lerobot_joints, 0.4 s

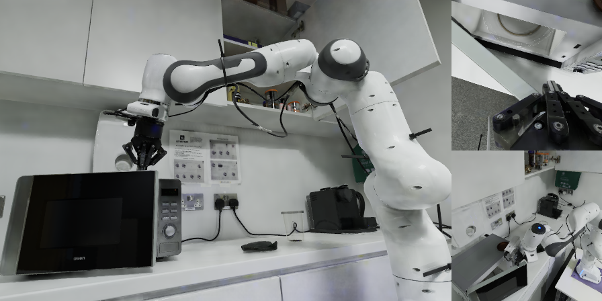R joints 53 4 10 -98 -20 118 -127, 357 558 251, 39 11 -91, 30 -95 1, 0. Camera -351 599 124, 88 -39 27, -39 -92 -5
{"j1.pos": 53.0, "j2.pos": 4.1, "j3.pos": 10.2, "j4.pos": -98.4, "j5.pos": -20.1, "j6.pos": 117.9, "j7.pos": -126.9, "grip.pos": 1}

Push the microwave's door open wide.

{"j1.pos": 55.9, "j2.pos": -1.7, "j3.pos": 13.1, "j4.pos": -107.5, "j5.pos": -24.6, "j6.pos": 123.5, "j7.pos": -121.7, "grip.pos": 0}
